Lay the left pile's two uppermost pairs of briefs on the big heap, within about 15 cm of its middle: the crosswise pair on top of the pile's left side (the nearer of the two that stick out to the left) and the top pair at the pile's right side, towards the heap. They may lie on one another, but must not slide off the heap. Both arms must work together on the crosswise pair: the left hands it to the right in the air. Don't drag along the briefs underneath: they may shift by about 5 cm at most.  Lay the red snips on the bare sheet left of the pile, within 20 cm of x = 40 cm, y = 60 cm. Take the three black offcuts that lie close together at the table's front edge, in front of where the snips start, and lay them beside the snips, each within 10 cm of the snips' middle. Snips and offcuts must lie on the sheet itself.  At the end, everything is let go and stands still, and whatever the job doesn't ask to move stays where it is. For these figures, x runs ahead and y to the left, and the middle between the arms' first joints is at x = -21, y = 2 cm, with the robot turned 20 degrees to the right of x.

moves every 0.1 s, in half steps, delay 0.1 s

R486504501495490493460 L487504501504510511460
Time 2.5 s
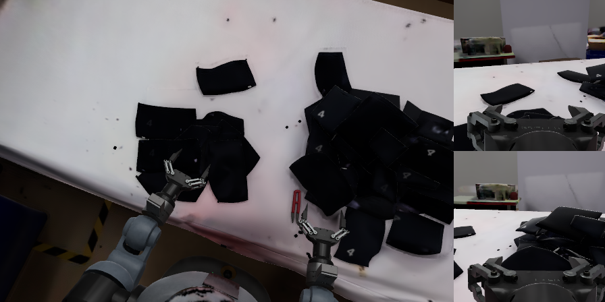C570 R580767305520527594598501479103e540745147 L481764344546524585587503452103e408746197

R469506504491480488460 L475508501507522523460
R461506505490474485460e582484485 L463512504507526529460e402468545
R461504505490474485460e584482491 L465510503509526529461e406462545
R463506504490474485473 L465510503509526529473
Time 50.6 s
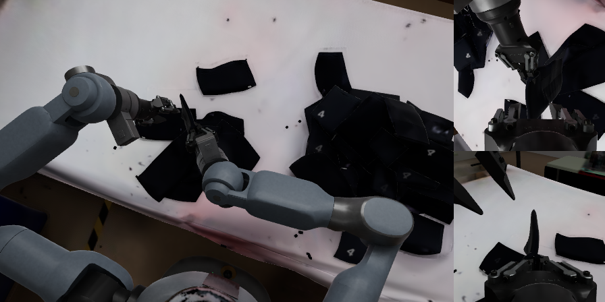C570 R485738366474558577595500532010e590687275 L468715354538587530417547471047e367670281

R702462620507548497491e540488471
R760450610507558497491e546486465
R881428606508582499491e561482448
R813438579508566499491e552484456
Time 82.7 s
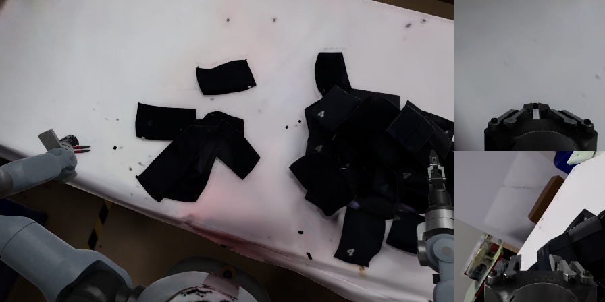C570 R652734333523531592542582462045e621701175 L352806375468574559588500548010e371670288

L497502497
L497502497
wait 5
L500498500500500500520
L500498500500500500520
L500498500500500500515
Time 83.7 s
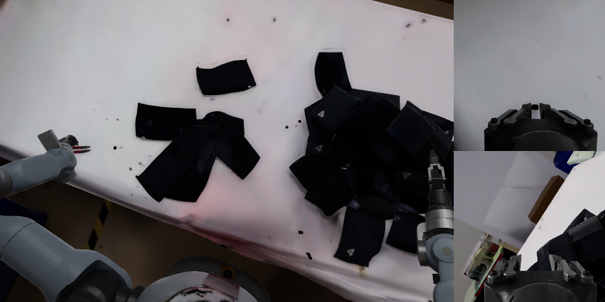C570 R652734333523531592542582462045e621701175 L352806375467574559587500549025e370670288

L502498499
L506460500
L506454500
L515430505
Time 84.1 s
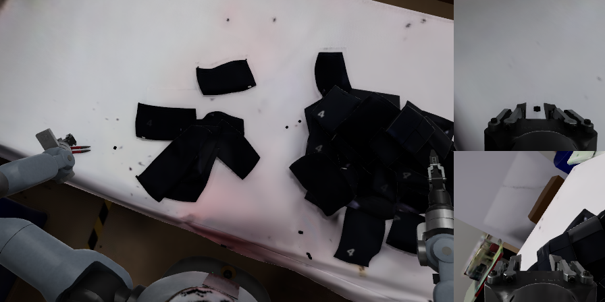C570 R652734333523531592542582462045e621701175 L352801375467574559587500549029e371664287

L531414490
L549400489
L566414476
L568420471e519424473
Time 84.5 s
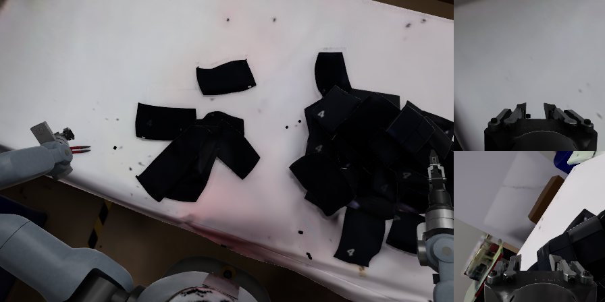C570 R652734333523531592542582462045e621701175 L359783372467574559587500549029e376647286

L570420470e510432460
L573420471
L545450484
L517486493
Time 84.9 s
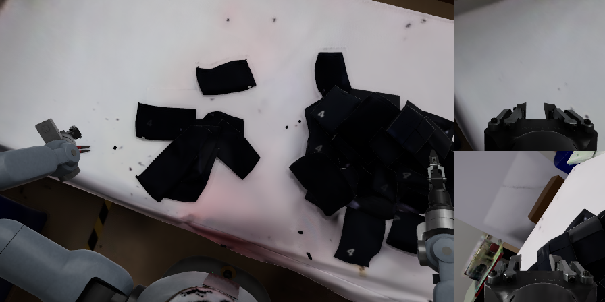C570 R652734333523531592542582462045e621701175 L372769368468574559588500548029e379636281

L499500496e493504494
hold
hold
hold
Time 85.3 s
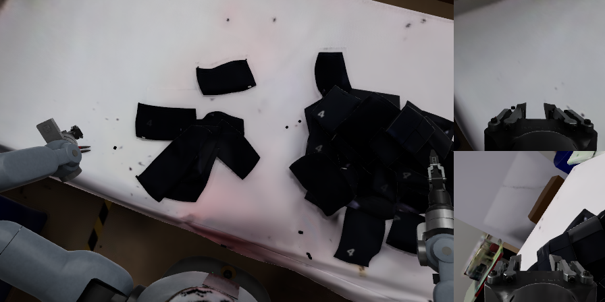C570 R652734333523531592542582462045e621701175 L372769367467574559587500548029e379635281

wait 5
L506498504499504503500e503500503
L526494518500514504500e509496512
L557490536501526508500e520494522
L590488548502540510500e529492536
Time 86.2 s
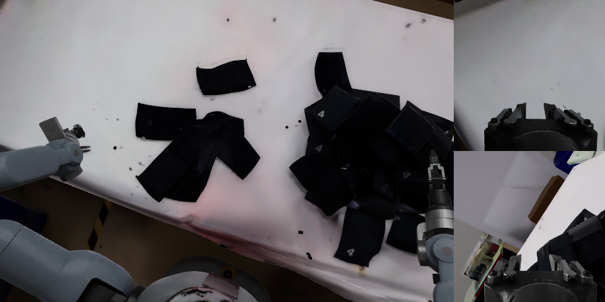C570 R652734333523531592542582462045e621701175 L377767371471573562592503539029e382634283

L626492554500552511500e539492545
L659500549499560513500e547496555
L695514537497570514500e555504564
L728532511494578511500e562512570
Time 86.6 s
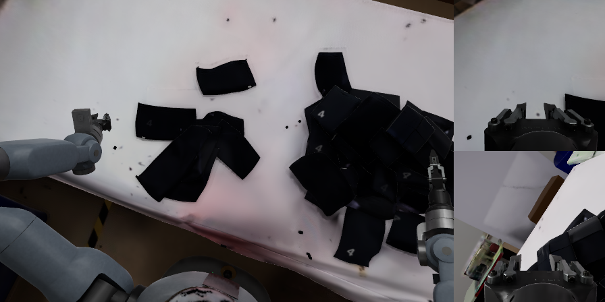C570 R652734333523531592542582462045e621701175 L410767382494571570599512496029e391634294

L752548480493584509500e566522575
L767560442491588506500e571534577
L774570399488588503500e573546577
L770570362488588498500e574558574
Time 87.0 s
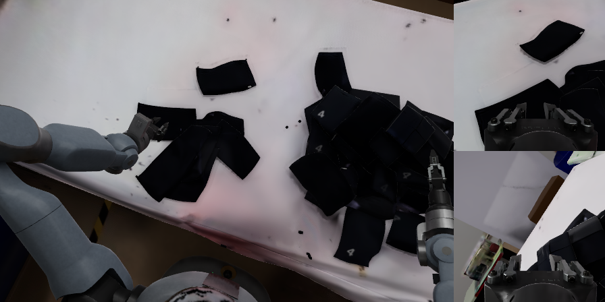C570 R652734333523531592542582462045e621701175 L465777372532575558576516437029e405641308

L759564327489586494500e572570568
L734554303487582490500e568578559
L709536289488576485500e563582551
L678518292489568483500e557582542
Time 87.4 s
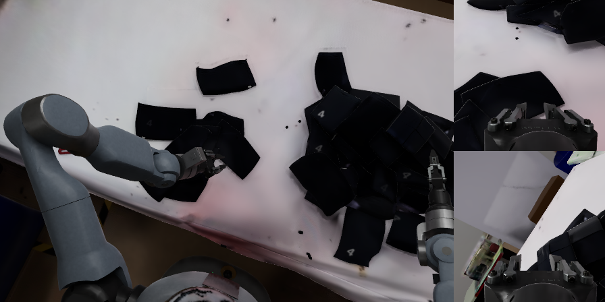C570 R652734333523531592542582462045e621701175 L515788334563574523527507404029e418655321

L650502302490558480500e551580532
L619490327492548480500e544574524
L589484355493538483500e534562517
L562484396495526487500e525546509
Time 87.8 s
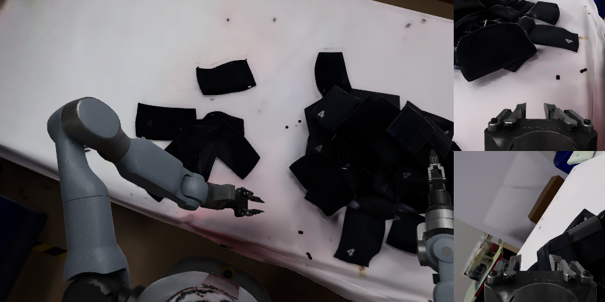C570 R652734333523531592542582462045e621701175 L540786298575565494491501400029e427668326

L537488436496514491500e515528505
L514496475499506496500e505512502
L504498494
hold
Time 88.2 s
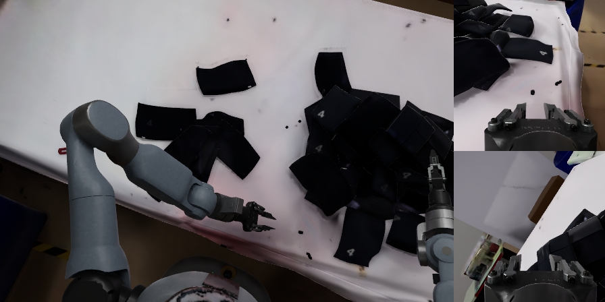C570 R652734333523531592542582462045e621701175 L545785290577562487484500401029e431674327

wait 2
L526518496
L548536492
L555540491
L554540496
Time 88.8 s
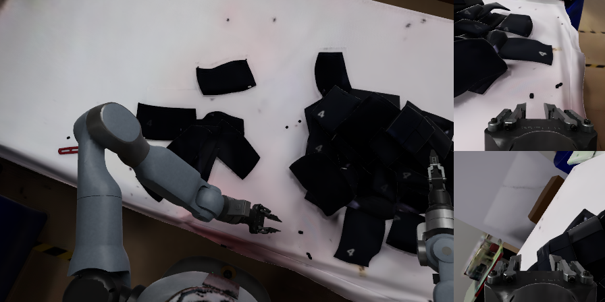C570 R652734333523531592542582462045e621701175 L552790289577562487483500401029e438678328

L558540494
L554540496
L548538496
L540534499
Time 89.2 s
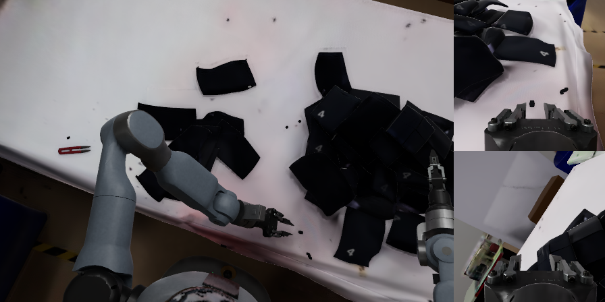C570 R652734333523531592542582462045e621701175 L563798287577562487483500401029e448686328

L533528498
L526524501
L522520500
L513518499
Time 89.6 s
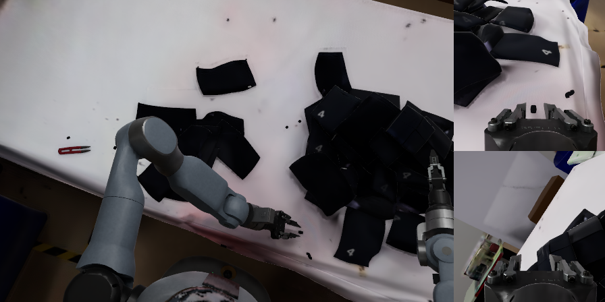C570 R652734333523531592542582462045e621701175 L569803286577562487484500401029e454691327

L506516500
L502516499
L500516500
L499516498
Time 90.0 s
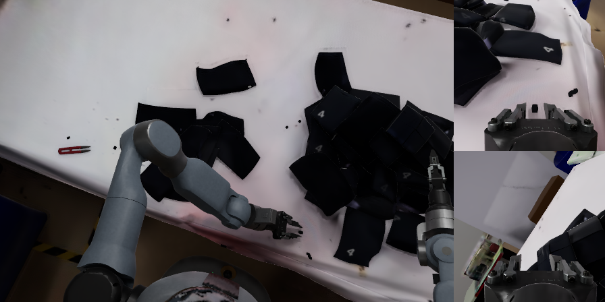C570 R652734333523531592542582462045e621701175 L570806286577562488484500401029e456694327

L502516499
L502510499
L500506500
L497506499
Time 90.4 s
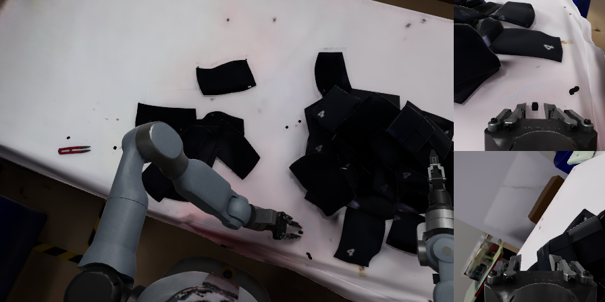C570 R652734333523531592542582462045e621701175 L570807286578562487484500401029e456695326

L497506499
L496506500
L496506500
L496504500e508494499
L496504500e508494499
L496504500
L496504500
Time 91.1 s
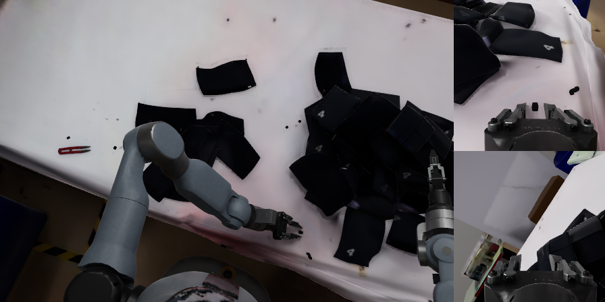C570 R652734333523531592542582462045e621701175 L570807286578562487484500401029e457695326

L496504500
L496504500
L496504500
L496504500
L496504500501500502494
L496504500501500502494
L496504500501498502488
L497504503501498502488
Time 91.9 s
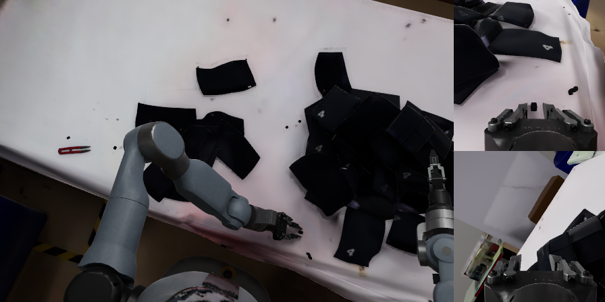C570 R652734333523531592542582462045e621701175 L570807286578562488484500401022e457695326

L497504503501500502488
L497504503500500500490
L498504505500500500492
L498502505500500500494
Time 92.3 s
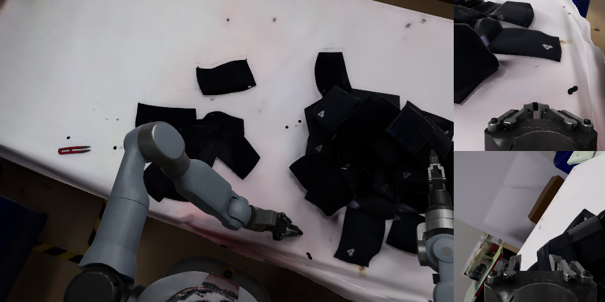C570 R652734333523531592542582462045e621701175 L570807286578562487484500401010e457695326

L497502503501498502495
L497502503501498502495
L495462504500500500504
L493422503
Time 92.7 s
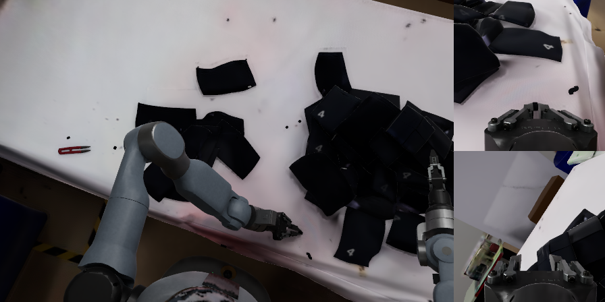C570 R652734333523531592542582462045e621701175 L569806287576564488484500401010e455691327

L484394504
L473394502
L456406509
L450408509
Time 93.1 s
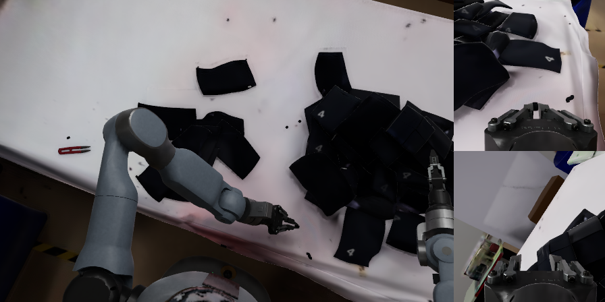C570 R652734333523531592542582462045e621701175 L562788290577563489485501401010e445678328

L444412511
L446412510
L446414510
L446412510
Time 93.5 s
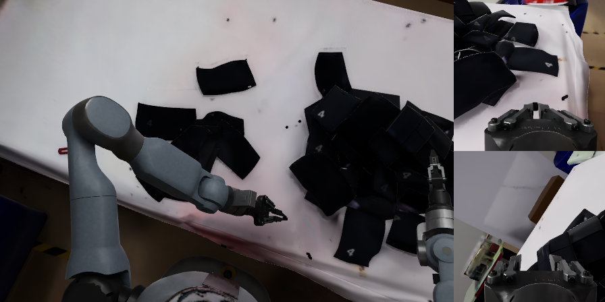C570 R652734333523531592542582462045e621701175 L549773295577563488485500401010e428664325

L447412512
L449412513
L474444504
L499474496
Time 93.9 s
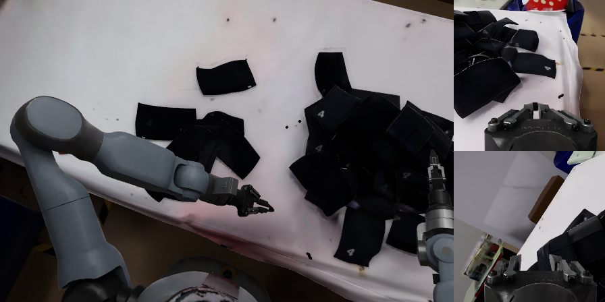C570 R652734333523531592542582462045e621701175 L539759299577563489485500401010e413654319

L505490490
L506490493
L506490493
L505490496
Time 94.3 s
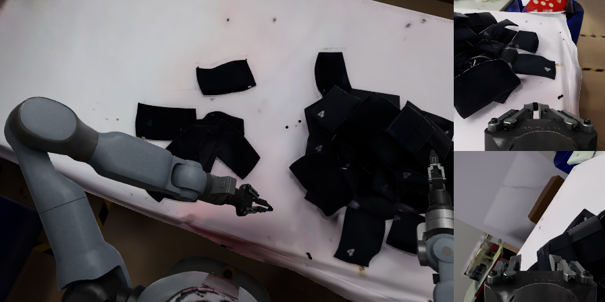C570 R652734333523531592542582462045e621701175 L539759298577563488485500401010e412653318

L505492496
L504496499
L502496499
hold
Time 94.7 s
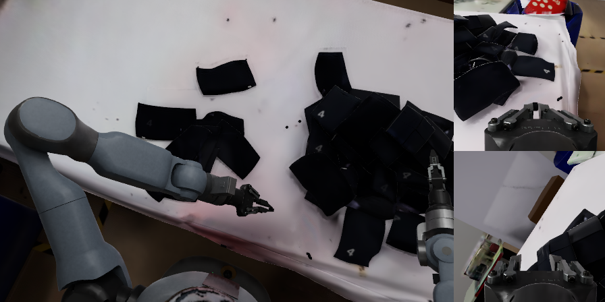C570 R652734333523531592542582462045e621701175 L539758298577562488484500401010e411653318

hold
L493506520501494502500e495498498
L471520580500478504500e477498490
L430540661497458508500e453498478
L378554731497438508500e432500464
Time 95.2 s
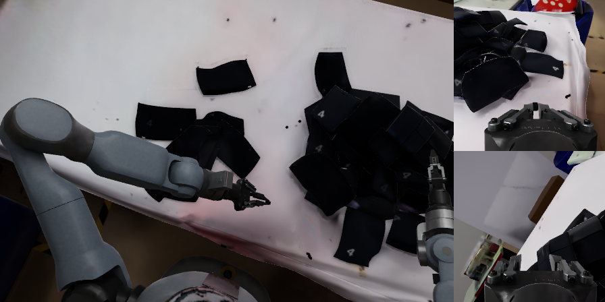C570 R652734333523531592542582462045e621701175 L533761313577564498499498400010e406653316

L315564773497422510500e417504453
L371542669498452507500e450504470
L330544668498446505500e446508465
L231560707495422504500e422516445
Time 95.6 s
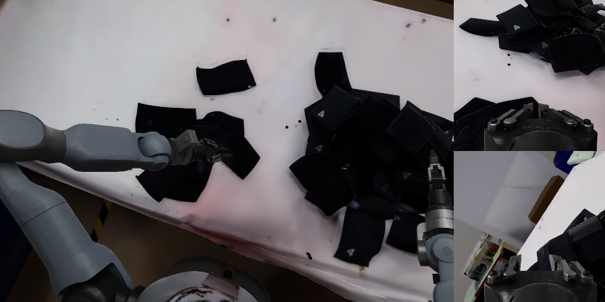C570 R652734333523531592542582462045e621701175 L503771353569567527540496409010e393654308

L283556652498442507500e443516458
L266550616500444506500e446520457
L175564613499422503500e429532435
L242562571496442506500e449526453
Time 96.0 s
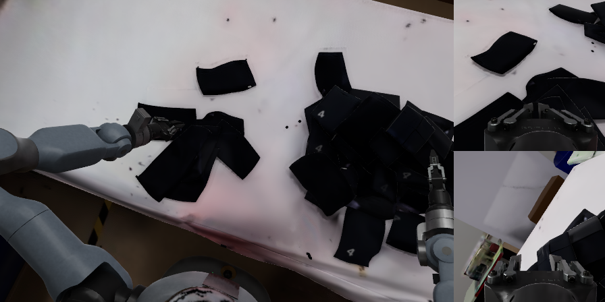C570 R652734333523531592542582462045e621701175 L444785384544570556581496442010e381658298

L260554530498450505500e459528456
L207560514499438503500e449538442
L268566488495454509500e464532458
L312546475498462507500e473528463
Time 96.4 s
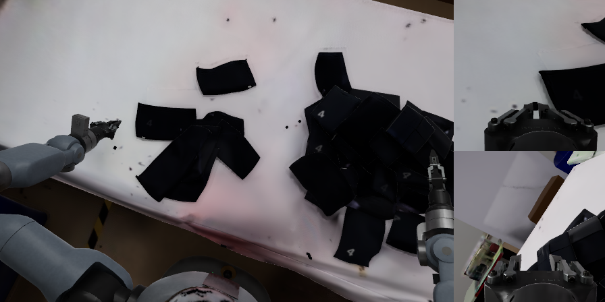C570 R652734333523531592542582462045e621701175 L395798384519574565596498473010e371666287

L302542466501458504500e471534458
L293566433496460506500e471538458
L384532462499478503500e484522476
L454506492501490502500e494508491
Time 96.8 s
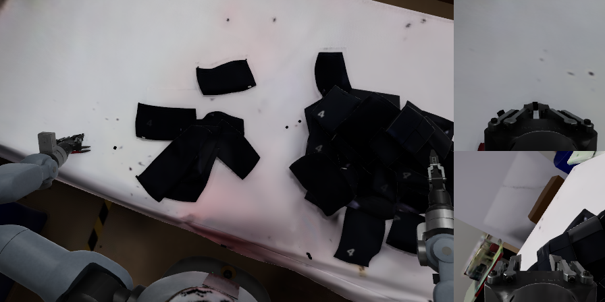C570 R652734333523531592542582462045e621701175 L362806376502574567600500497010e366671281

L488498503
L498498501
hold
hold
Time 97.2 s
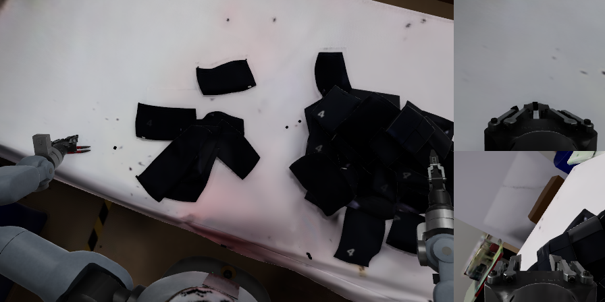C570 R652734333523531592542582462045e621701175 L361806376501574567600500498010e366672280

hold
hold
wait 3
L500500500500500500520
L500498500500500500520
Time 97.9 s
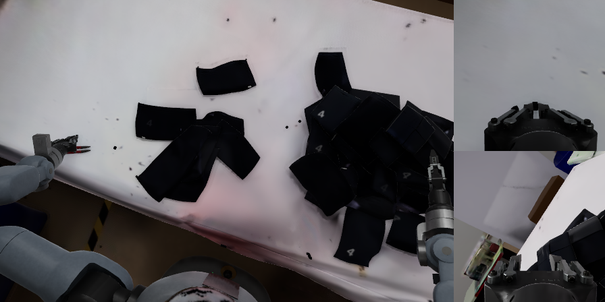C570 R652734333523531592542582462045e621701175 L361806376501574568600500499013e366671280

L500498500500500500515
L501498502500502500505
L506456498
L507412495
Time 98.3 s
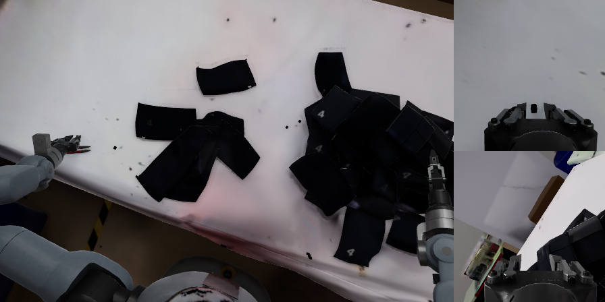C570 R652734333523531592542582462045e621701175 L361803375501574568600499499029e369665283

L528398489
L546414469
L562422461
L567422463
